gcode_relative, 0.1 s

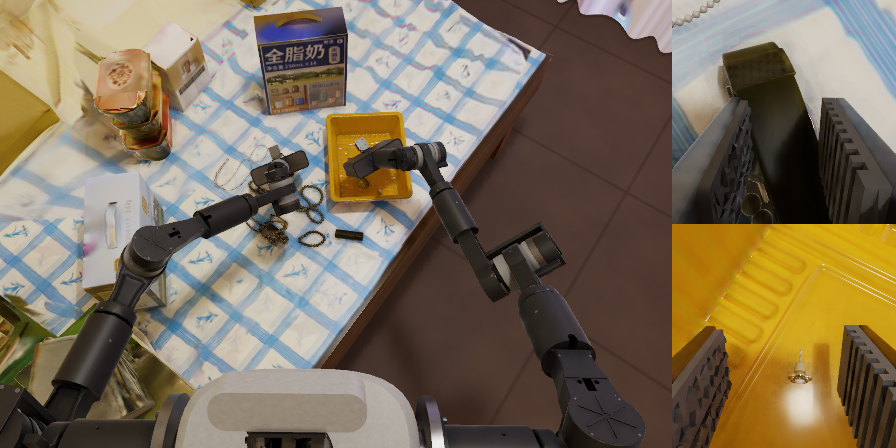R 782 -99 49, 50 35 -79, 57 -82 -1, 36. L 765 110 38, 58 6 -82, 34 -92 17, 23. Camera -31 -48 1345, 43 1 -90, 1 -100 0

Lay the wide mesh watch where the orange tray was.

T1 G91 G1 X0.0 Y0.0 Z0.0 A0.0 B0.0 C0.0 S36.8
T2 G91 G1 X0.2 Y-0.6 Z0.2 A0.0 B0.0 C0.0 S16.4
